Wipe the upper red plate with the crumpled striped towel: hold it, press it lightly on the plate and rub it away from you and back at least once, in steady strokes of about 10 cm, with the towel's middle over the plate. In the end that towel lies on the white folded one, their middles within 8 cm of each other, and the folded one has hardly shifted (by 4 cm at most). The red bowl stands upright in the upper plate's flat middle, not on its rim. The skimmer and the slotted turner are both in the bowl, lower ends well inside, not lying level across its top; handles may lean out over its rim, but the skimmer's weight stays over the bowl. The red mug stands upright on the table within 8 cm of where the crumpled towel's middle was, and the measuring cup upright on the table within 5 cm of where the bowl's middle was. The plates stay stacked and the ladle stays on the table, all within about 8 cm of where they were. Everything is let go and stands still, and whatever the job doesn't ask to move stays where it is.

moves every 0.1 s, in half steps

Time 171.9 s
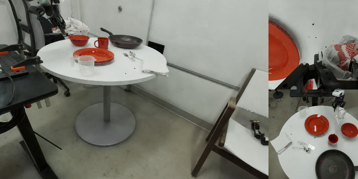C532 R386564486519595523421501562039e364414409

R500502504
R500500504
R500500504
R500500504
R500500504
R500500504
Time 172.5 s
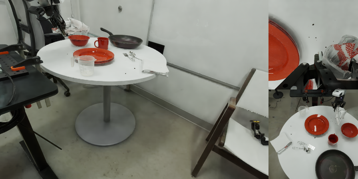C532 R386564487519595523421501562038e364415409

R500500504
hold
hold
R500500500501500502465
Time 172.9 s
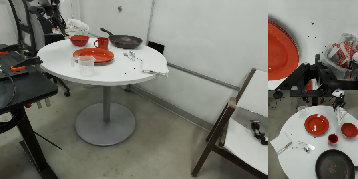C532 R386564487519595523421501562035e364415409

R500500500501500502465
R500500500501500502465
hold
hold
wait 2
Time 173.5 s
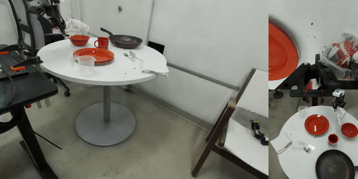C532 R385564487519595524421500562035e364415409

hold
hold
hold
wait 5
R506484494492488498490
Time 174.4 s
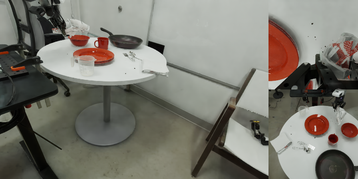C532 R386564487518595524422500562035e364415409

R508480493489486497490
R519462485479476495490
R537452468474470494490
R554442457467464493490
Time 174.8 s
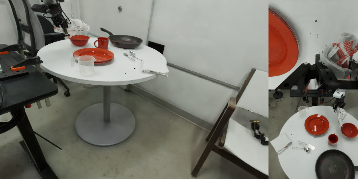C532 R389562488516597518415504552035e369414406

R565440444464460492490
R570442440463458490490
R568446441461456491490
R566448446461456491490
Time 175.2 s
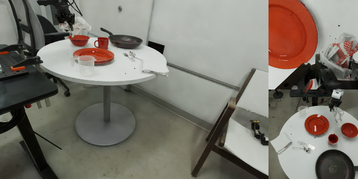C532 R400556481517598505406514531035e371410399

R566450450462458493490
R566450453462458493490
R567452452460458494490
R568454454460458494490
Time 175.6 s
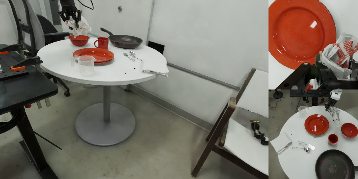C532 R411551474520598492402520507035e372409396

R571454455460460494490
R571456455462460493490
R576456455461460491490
R580458454461458491490
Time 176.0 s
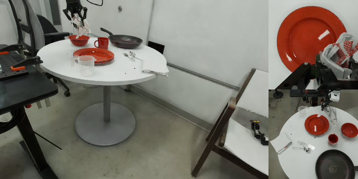C532 R421546468524595480404521483035e373409395

R584458454460458490490
R587460455460458490490
R588462457460458490490
R588466457460458490490
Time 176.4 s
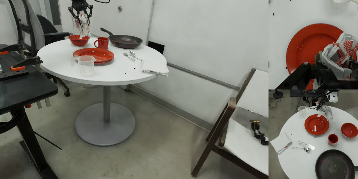C532 R430542463531591471409519462035e374409395

R589466459461458491490
R591466458461458491490
R592468459460458490490
R592472459460460490490
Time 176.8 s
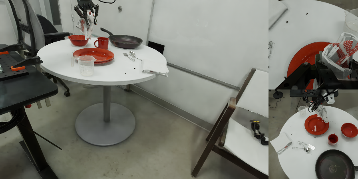C532 R444538456541583463422512438035e376410395

R581490465460460490490
R571506471460460490490
R550534482460458490490
R534556491460458490490
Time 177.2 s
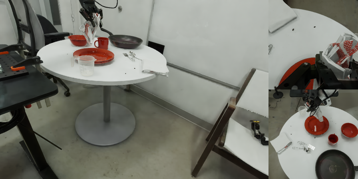C532 R452541451552576460437501422034e379413397

R523572497467468490490
R520574498475478491490
R521562500484486491490
R525548505490492490490
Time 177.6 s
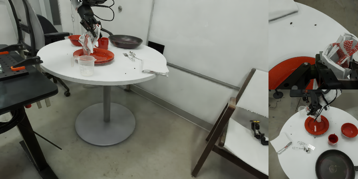C532 R452554449556571458448491415034e384418403

R526534506496496488490
R525526509498498488490
R522522511501498488490
R519518510501498490490
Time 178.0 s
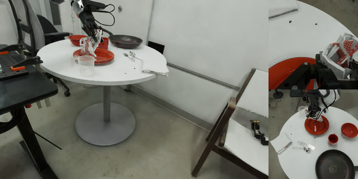C532 R454559448557570457448490415034e386422406

R517516511501500490490
R516514509501500490490
R515516510501498490490
R515518510501498490490
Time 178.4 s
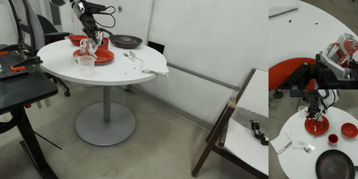C532 R455561448558569456448490415034e387423407

R512516509502498492490
R508512511502498492490
R507510512502498492490
R507508512502498492490
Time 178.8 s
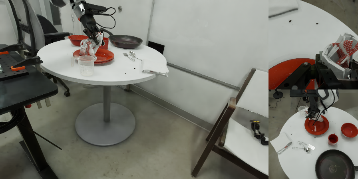C532 R456562448558569456448490415034e388424408

R507506512502500492490
R507506512502500492490
R504504512501500493490
R502504508
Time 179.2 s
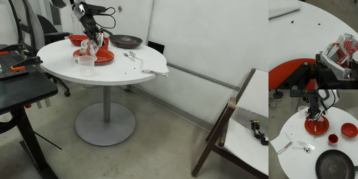C532 R456563449560568457448492415034e388425409

R502502504
hold
hold
R500498496
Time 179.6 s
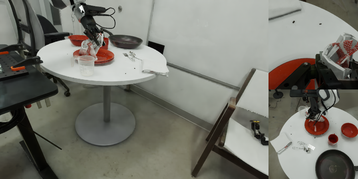C532 R456563450560568458448493415034e387426410

R500496496
R500496496
R500496496
R501496497
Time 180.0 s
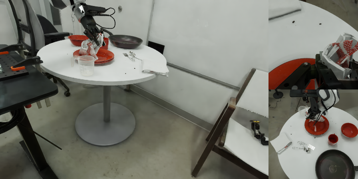C532 R456563450560568457448492415034e388426410

R501496497
R501496497
R499496498
hold
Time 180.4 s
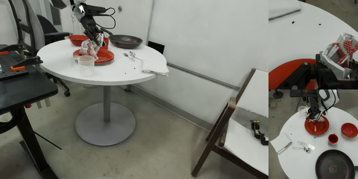C532 R456563450560567457448492415034e388426410

hold
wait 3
R513502516
R527508533
R543508550
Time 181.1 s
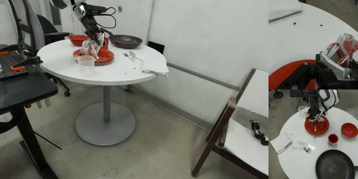C532 R457563450561567457448493415034e388426410

R551512561
R555512568
R556512570
R554512571
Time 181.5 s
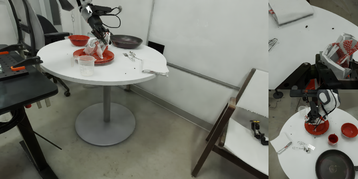C532 R466563459562566458449494414034e391432414

R554512571
R548512563
R541512555
R513512520
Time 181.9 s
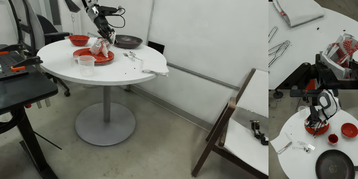C532 R472563467562566458448493415034e393437417

R488512491
R465510464
R451506447
R439502433
